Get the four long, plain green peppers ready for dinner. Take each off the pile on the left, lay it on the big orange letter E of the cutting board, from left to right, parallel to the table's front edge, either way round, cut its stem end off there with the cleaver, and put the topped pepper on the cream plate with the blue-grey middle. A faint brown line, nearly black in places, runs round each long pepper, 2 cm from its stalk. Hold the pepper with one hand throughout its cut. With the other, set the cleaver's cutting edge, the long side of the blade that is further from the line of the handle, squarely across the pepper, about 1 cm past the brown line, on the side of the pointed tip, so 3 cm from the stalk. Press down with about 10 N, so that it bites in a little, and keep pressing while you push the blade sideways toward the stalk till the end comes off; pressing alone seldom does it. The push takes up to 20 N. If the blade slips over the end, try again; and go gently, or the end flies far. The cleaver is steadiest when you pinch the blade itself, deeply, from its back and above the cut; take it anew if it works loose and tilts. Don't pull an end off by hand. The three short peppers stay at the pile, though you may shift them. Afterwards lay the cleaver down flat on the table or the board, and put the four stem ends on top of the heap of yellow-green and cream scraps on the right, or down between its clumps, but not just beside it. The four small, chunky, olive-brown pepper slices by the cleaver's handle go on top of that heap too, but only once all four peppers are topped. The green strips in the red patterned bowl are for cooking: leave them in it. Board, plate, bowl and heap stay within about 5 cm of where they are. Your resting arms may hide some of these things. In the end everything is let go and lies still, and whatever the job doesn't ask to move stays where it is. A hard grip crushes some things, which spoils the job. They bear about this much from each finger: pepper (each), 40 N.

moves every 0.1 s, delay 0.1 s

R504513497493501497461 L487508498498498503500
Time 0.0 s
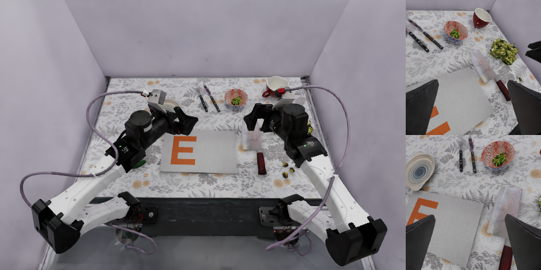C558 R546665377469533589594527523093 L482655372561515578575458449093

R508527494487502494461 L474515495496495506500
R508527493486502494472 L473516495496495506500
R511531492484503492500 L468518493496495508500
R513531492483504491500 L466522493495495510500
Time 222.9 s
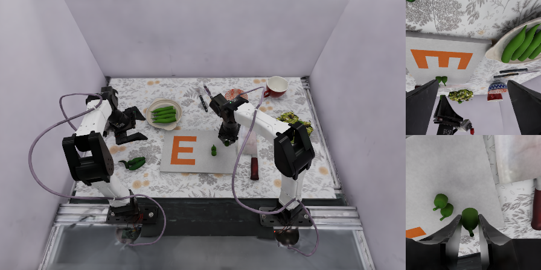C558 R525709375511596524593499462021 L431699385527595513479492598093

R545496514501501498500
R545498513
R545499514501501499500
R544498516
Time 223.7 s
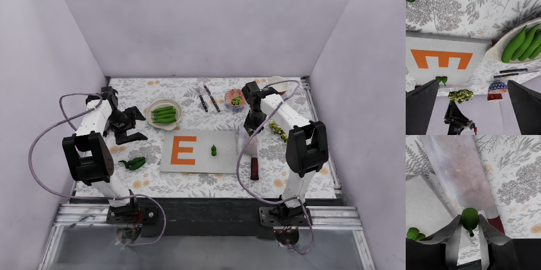C558 R553707385516596523589496454021 L431699385527595513479492598093

R540498519503500501500
R540497521504500501500
R539497524504500501500
R538497527505500501500
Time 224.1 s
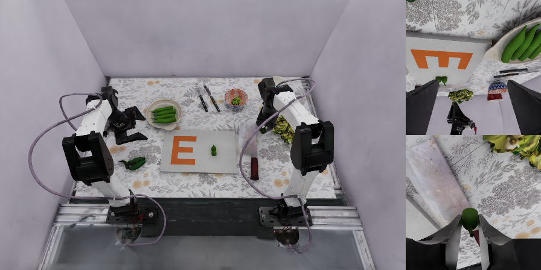C558 R566707389518596523587496451021 L431699385527595513479492598093

R538499528504500501500
R538502526503500500500
R539503526503500500500
R540502526503500500500
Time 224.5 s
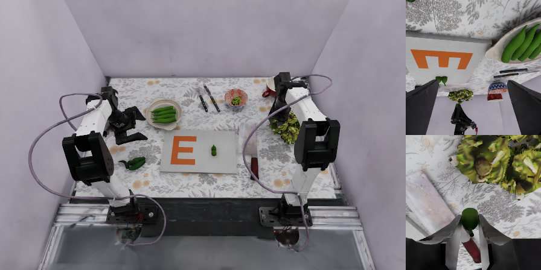C558 R579705395518595524585497448021 L431699385527595513479492598093

R540501527503501500500
R539503526503501500500
R535506523
R529508518502500501500
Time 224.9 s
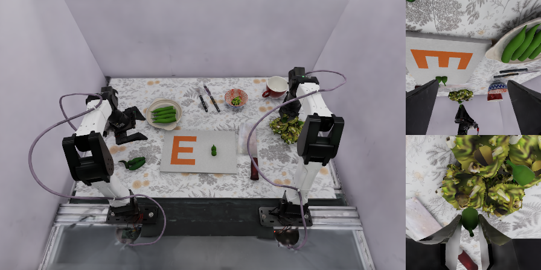C558 R592705401520595526583497444021 L431699385527595513479492598093

R523507515
R517509513
R513510512
R510512512
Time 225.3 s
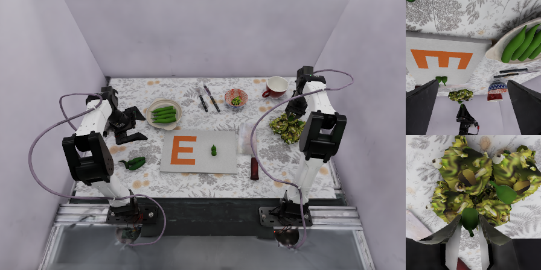C558 R599707404520595525582497443021 L431699385527595513479492598093

R507510511
R507510511
R507510510
R507512510
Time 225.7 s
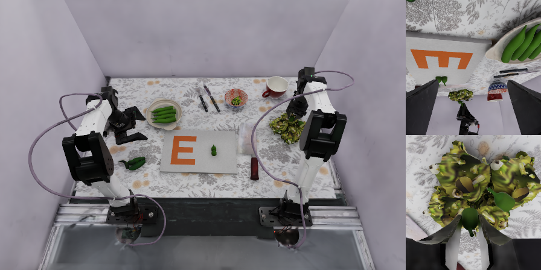C558 R600709405520595525583498444021 L431699385527595513479492598093

R508514509
R507514508
R506513507
R504511505
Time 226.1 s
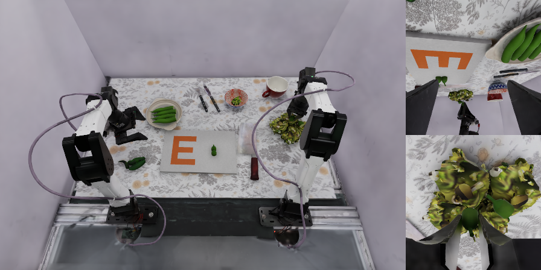C558 R602710406520594526583498444021 L431699385527595513479492598093

R503511504
R503510504
R503510503
R502510502
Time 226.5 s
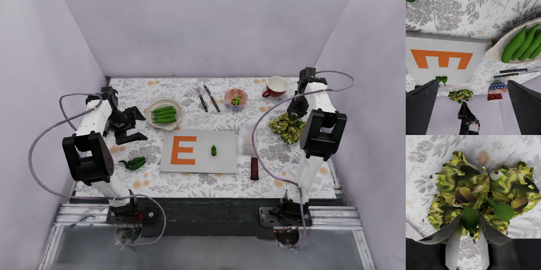C558 R602710407520594527583499444021 L431699385527595513479492598093

R501508500499500500514
R500505499499500500511
R499502500500500500509
hold
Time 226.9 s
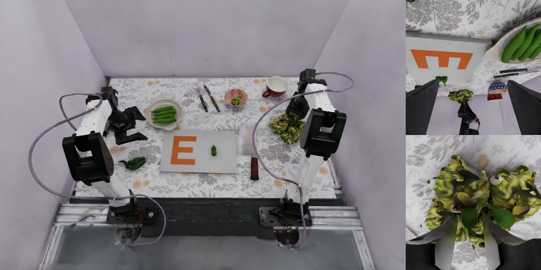C558 R603713407519594527583499444033 L431699385527595513479492598093

hold
R499498499
R499498499
R499498499
R500497500
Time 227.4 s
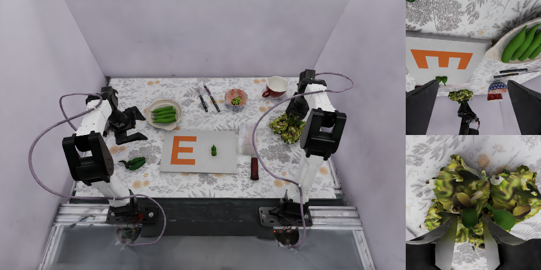C558 R603713407519594527583499444032 L431699385527595513479492598093

R500497500
R500497500
R500497500
R500497500
R500497501
R500497501
R500497500
R500497500
R500497500
R500497500
R491487497
R483476494
R470474489500497500512
R460475486499494500512
R458481486499493500509
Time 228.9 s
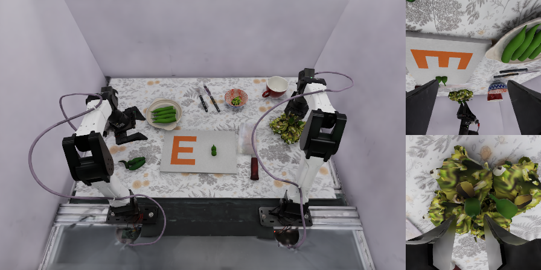C558 R599709406518594528584499446039 L431699385527595513479492598093

R457492482497493500500
R458502478495493500500
R457506477495493500500
R455505478496492499500
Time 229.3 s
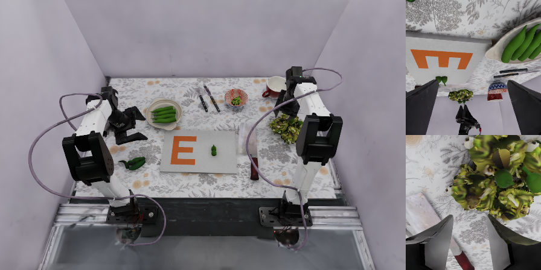C558 R585705402515594529589500455044 L431699385527595513479492598093

R455502479497492499500
R456501481498492499500
R458501481498492499500
R458503481497493499500
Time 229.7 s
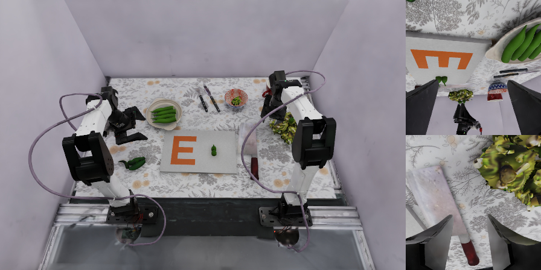C558 R570706397511595529594499465044 L431699385527595513479492598093

R458504481497493499500
R458504480497493499500
R459504478497492498500
R459503479497492498500
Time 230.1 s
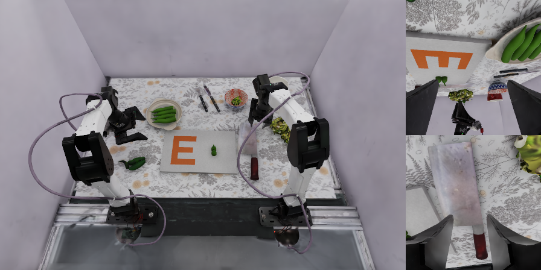C558 R556706393507596528597500476044 L431699385527595513479492598093

R459502479497493498500
R460503479497493498500
R461503479497493498500
R460503481497493498500
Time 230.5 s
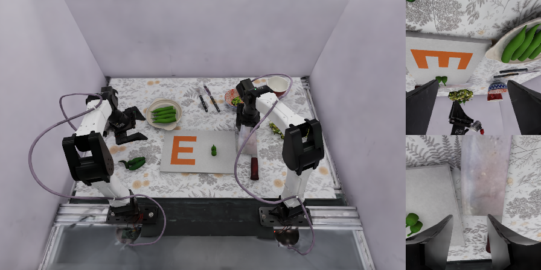C558 R542707388504596528599500487044 L431699385527595513479492598093

R459504482497493498500
R458504484497493498500
R457507486497493498500
R458512485496493497500
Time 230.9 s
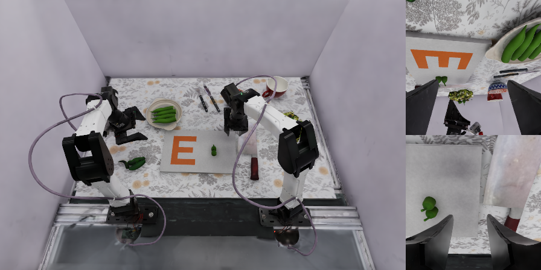C558 R528706383500596527600501497044 L431699385527595513479492598093

R462513485496493497500
R472512489497495497500
R478513492497498497500
R482515495498500497500
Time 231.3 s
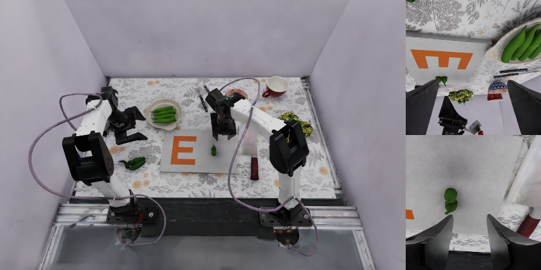C558 R517708379498597526600500506044 L431699385527595513479492598093

R483516496498501498500
R486516496498501497500
R488514498
R489514500
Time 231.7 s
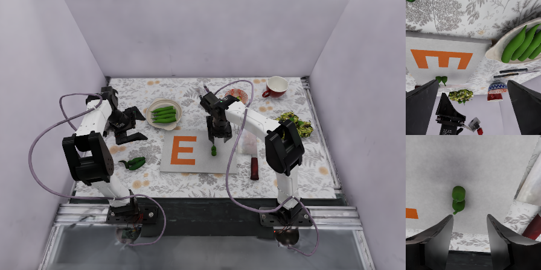C558 R513710377499597524600500507044 L431699385527595513479492598093

R489515501
R489515502
R489516502
R490517501
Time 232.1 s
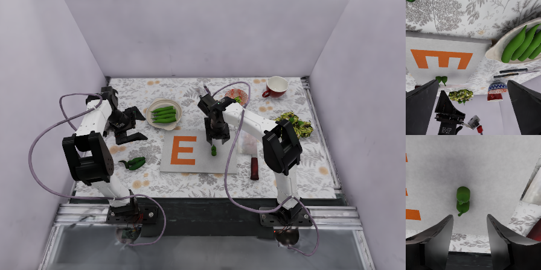C558 R511712376498597523600500507044 L431699385527595513479492598093

R492515501
R494513501
R497512502
R498512502
